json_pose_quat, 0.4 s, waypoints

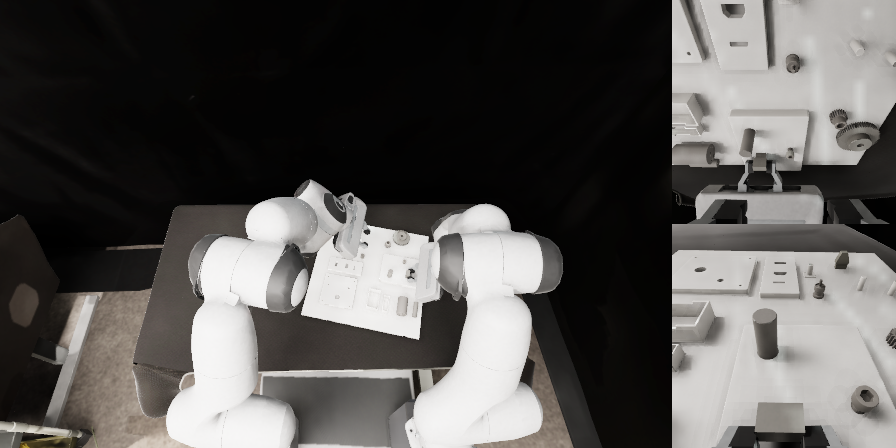R 449 -232 37, 17 69 -71, 97 -24 0, 20. L 529 -75 153, -17 -68 -71, 97 -24 0, 39. Camera -81 49 1200, 54 -2 -84, -3 -100 1
{"right": {"position": [0.449, -0.232, 0.037], "rotation": [0.234, -0.726, -0.571, -0.302], "gripper": 0.020}, "left": {"position": [0.529, -0.075, 0.153], "rotation": [0.233, 0.729, 0.570, -0.300], "gripper": 0.039}}

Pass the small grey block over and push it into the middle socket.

{"right": {"position": [0.470, -0.193, 0.077], "rotation": [0.238, -0.724, -0.572, -0.303], "gripper": 0.000}, "left": {"position": [0.530, -0.075, 0.152], "rotation": [0.234, 0.732, 0.566, -0.298], "gripper": 0.040}}
